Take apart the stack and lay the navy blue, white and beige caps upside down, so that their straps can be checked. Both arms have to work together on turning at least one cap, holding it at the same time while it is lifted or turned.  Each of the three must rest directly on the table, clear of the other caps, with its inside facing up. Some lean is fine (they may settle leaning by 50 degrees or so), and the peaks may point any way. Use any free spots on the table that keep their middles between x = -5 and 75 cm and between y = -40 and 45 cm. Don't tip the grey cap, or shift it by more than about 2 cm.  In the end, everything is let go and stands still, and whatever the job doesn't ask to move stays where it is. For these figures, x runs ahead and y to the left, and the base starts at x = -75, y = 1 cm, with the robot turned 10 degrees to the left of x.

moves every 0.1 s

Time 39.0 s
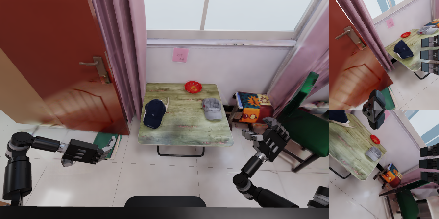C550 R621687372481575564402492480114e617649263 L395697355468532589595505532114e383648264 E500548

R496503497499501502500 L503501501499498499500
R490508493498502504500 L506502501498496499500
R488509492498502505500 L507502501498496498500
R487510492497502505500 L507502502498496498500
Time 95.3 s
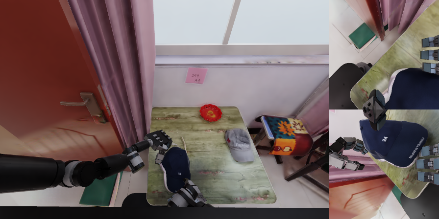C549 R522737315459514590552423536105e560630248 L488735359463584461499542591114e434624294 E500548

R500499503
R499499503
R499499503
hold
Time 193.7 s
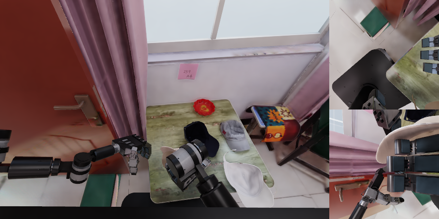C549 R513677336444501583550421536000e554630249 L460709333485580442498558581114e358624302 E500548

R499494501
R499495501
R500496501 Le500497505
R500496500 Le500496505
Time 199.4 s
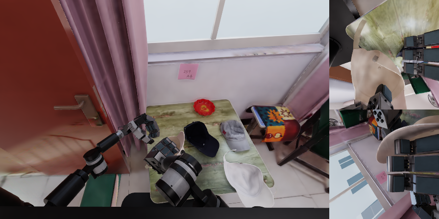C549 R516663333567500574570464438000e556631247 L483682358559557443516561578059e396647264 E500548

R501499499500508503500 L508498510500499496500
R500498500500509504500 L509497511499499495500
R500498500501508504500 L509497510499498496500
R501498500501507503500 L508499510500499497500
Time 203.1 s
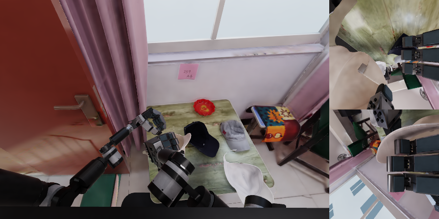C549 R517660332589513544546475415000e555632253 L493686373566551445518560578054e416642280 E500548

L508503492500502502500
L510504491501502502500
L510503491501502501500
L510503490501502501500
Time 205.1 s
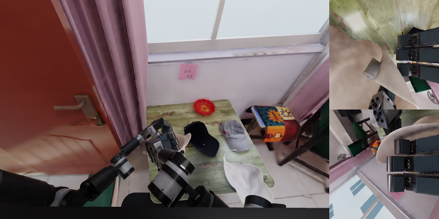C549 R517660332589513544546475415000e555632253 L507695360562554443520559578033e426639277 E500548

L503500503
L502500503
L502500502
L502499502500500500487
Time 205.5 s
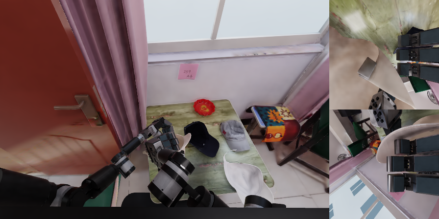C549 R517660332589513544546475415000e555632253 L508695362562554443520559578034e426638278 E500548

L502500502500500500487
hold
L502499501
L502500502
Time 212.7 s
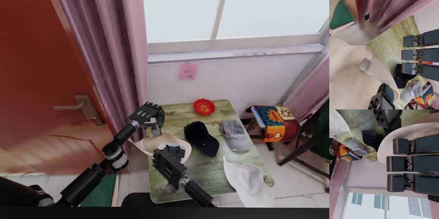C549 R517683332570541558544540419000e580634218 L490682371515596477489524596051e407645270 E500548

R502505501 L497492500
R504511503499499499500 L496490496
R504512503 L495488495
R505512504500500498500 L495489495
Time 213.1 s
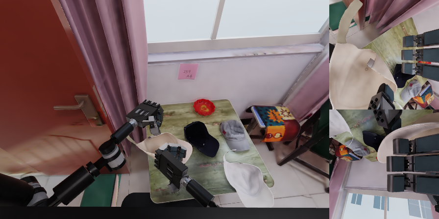C549 R519687333570540559545539420000e582635220 L488677370515596478489524596051e398645274 E500548

R505512503 L496489494
R505512503499499499500e507506507 L495488494
R504511503e508507508 L495489495
R506511504500500498500 L496492493500500500505
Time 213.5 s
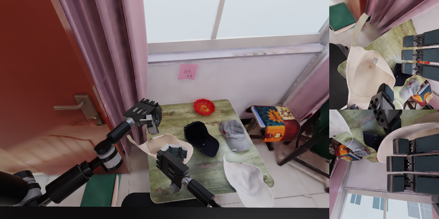C549 R521691334570540559546538419000e583637221 L487672368515596478489524596051e392645276 E500548

R505512503 L496494490500500500505
R503510503499499499500 L495494489
R504511503e507506508 L495495488
R505511504499500498500 L495494488
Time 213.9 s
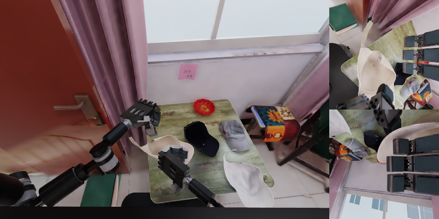C549 R523697336571539558547536419000e584638224 L485669363515596478489523597055e388645275 E500548

R504511503 L495495488e495501492
R505511503500499498500 L495495488e496502491
R504508502 L497497491
R504508503 L497497492
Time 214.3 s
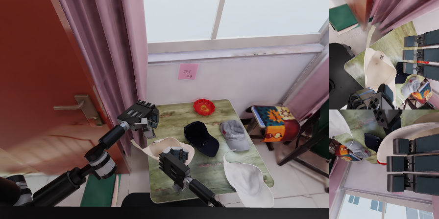C549 R524701337571538559548534419000e585640226 L483666359515596478489523597055e385645272 E500548

R504511503499500499500 L496495489
R504511504 L495495488
R505511504499500499500 L495495488
R505511503499500498500 L495495488
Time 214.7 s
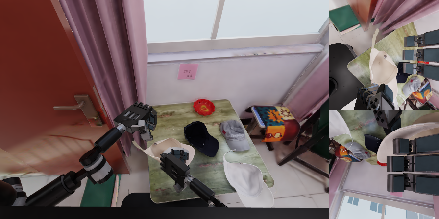C549 R526705338572538558549532419000e585641229 L481664354515596478489523597055e382645270 E500548

R504511504 L495495488
R504511504500499499500 L495495488
R504508503 L497497492
R505509503499500499500 L499499497
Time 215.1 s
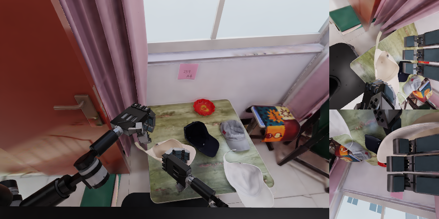C549 R528709339572538558550531419000e586641231 L479662350515596478489523597055e380645268 E500548

R504511503499500498500
R505512504
R505513504499500499500
R505512504
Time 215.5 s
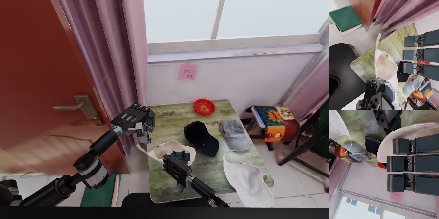C549 R529715341572537558551529419000e585642234 L479662350515596478489524597055e380645268 E500548

R506512504500499498500
R505510503
R504510503499500499500
R504512503
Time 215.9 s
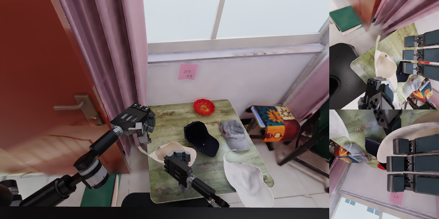C549 R531720342572536559552527419000e585643237 L479662350515596478489524597055e380645268 E500548

R504513504500500499500
R504514503
R504513503499500499500
R504511503
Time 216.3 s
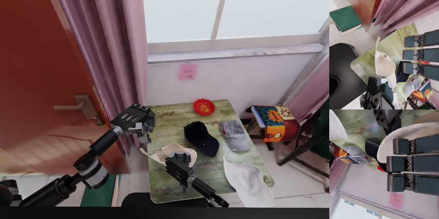C549 R532725342573536558553525419000e584643240 L479662350515596478489524597055e380645268 E500548

R504510503
R502505503
R501505502
R501508501500500499500
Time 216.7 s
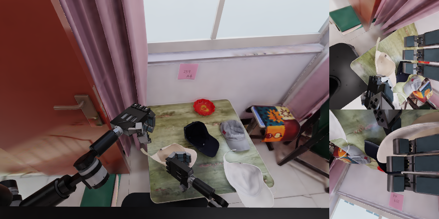C549 R533729343573535559553525419000e583644243 L479662350515596478489524597055e380645268 E500548

R502508501
R502507501
R502506501
R501505502
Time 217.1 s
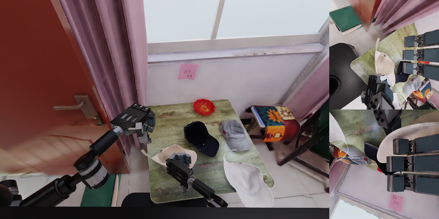C549 R534732343573535559553525419000e582644245 L479662350515596478489524597055e380645268 E500548

R501505502
R501504501
R501504501
R501504502
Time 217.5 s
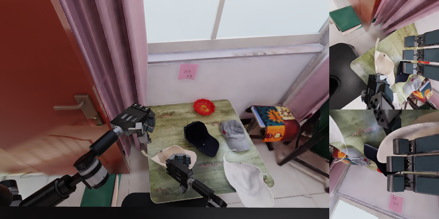C549 R533734343573535559553525419000e580643247 L479662350515596478489524597055e380645268 E500548

R502503501
R502503501
R502503501e494498503
R502502502e494498503
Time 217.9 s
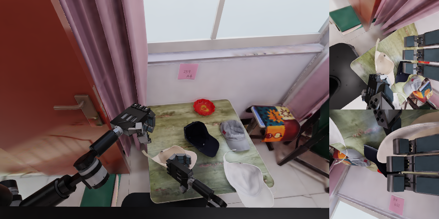C549 R534735344573536558552525418000e579643248 L479662350515596478489524597055e380645268 E500548

R501502501
R501503501
R501502501
R502502501
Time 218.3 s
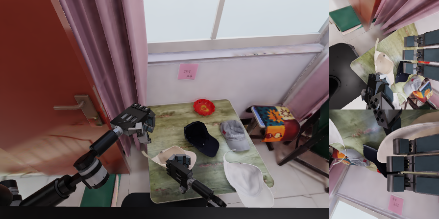C549 R534736343573536559553525419000e578643249 L479662350515596478489524597055e380645268 E500548

R502502502
R502502502
R502502502
R502503501
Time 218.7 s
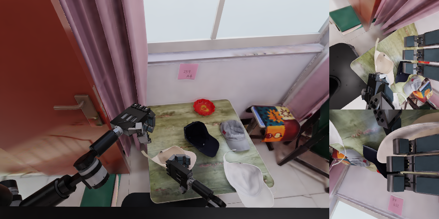C549 R534737344573535559553525419000e578643250 L479662350515596478489524597055e380645268 E500548

R502503501
R502501501
R503500502
R502500501
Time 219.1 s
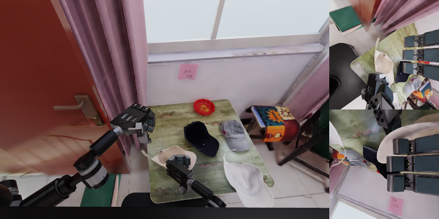C549 R534737344573536558553525419000e578643251 L479662350515596478489524597055e380645268 E500548

R502500501
R503501501
hold
hold
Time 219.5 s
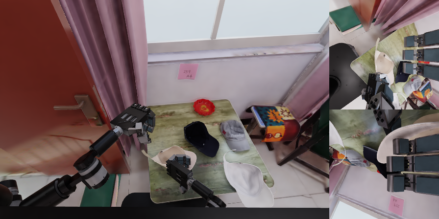C549 R534737344573536558553525419000e578643251 L479662350515596478489524597055e380645268 E500548

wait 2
R500500501500500499517
R500500500500500499517
R500500499500500500507
hold
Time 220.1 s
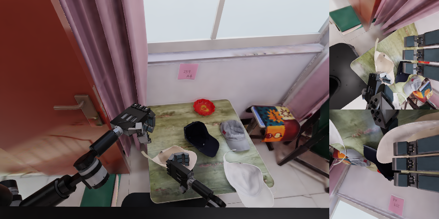C549 R534737344573535558553525419018e577643251 L479662350515596478489524597055e380645268 E500548

hold
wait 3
R499501498500500500523
R499500496500500500523
R498502491500500500529
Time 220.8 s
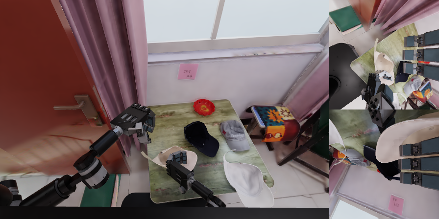C549 R534737343573534559553525419050e577643250 L479662350515596478489524597055e380645268 E500548

R498505487500500500522
R498504488499500501505
R498504489500500500510
R498505488500500500514
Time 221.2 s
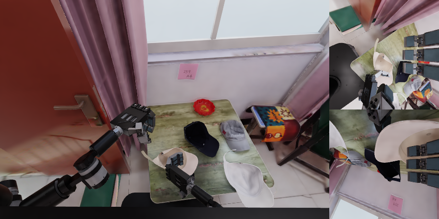C549 R533739338573534559554525419075e576642249 L479662350515596478489524597055e380645268 E500548

R497505487
R499503489
R498503489
R498504487
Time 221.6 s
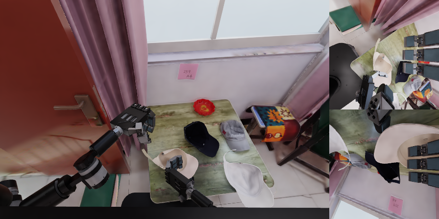C549 R532740333573535559553525419075e576641247 L479662350515596478489524597055e380645268 E500548

R497504487
R498504487
R498502491
R498500490
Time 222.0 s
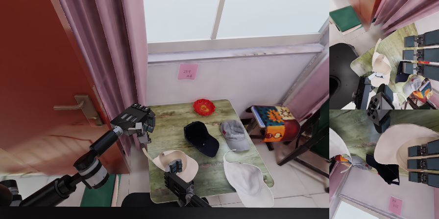C549 R531742328573535559553525419075e575641246 L479662350515596478489524597055e380645268 E500548

R498498487
R498497486
R498498486
R498498486e495495491
